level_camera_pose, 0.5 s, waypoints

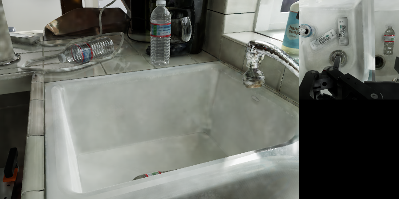R 107 38 249, -20 98 4, -27 -9 96, 88. Camera 309, 0 46 89, 100 0 0
R527509312480598504473491596088

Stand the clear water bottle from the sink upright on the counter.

R511521355485596524471473592088
